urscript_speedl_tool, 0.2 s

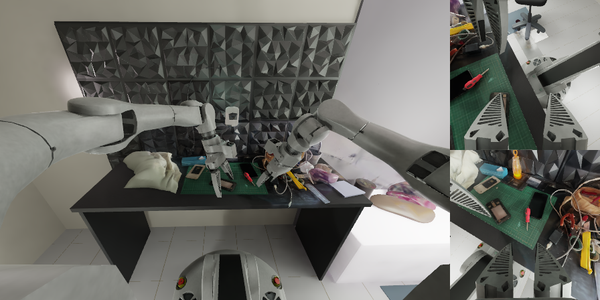R 188 463 574, -21 90 37, 87 0 49, 65. L 3 471 550, 26 96 -13, -43 0 -90, 119. Base. Camera 553, 0 46 89, 100 0 0

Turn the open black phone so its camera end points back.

speedl(in_tool([0.000, 0.000, 0.000, 0.00, 0.00, 0.00]), a=5) # right
rq_move(117) # right
speedl(in_tool([0.000, 0.000, 0.000, 0.00, 0.00, 0.00]), a=5) # left
rq_move(3) # left
set_base([0.048, 0.009, 0.00])
